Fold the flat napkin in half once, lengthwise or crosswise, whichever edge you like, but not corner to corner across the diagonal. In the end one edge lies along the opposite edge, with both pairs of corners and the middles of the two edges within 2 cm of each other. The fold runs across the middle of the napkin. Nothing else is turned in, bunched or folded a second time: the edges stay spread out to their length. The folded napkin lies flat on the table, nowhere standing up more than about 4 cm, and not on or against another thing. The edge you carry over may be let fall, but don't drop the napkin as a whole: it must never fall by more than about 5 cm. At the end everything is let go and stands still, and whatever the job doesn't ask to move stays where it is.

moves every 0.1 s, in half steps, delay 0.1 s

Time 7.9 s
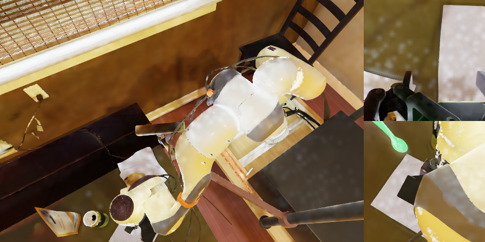C563 R457753263500600501453501412083e540628325

hold
hold
R497508496500502500460
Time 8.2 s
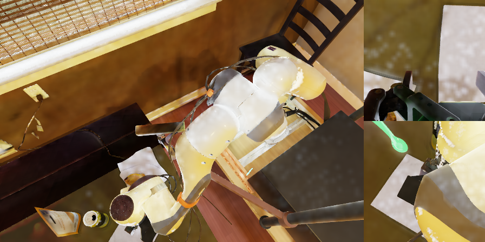C563 R457753263500600501453501412083e540628325

R499512496500502500460
R499518494500502500460
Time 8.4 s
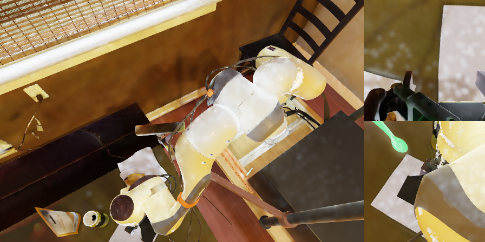C563 R457753263500600501453501412068e540628325

R499522492500502500468
R498528490498502500482
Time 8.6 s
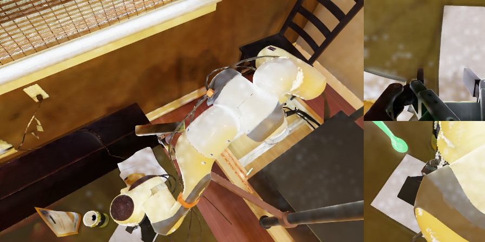C563 R457753263500600501453501412042e540628325

R498530488498502500494
R498532488
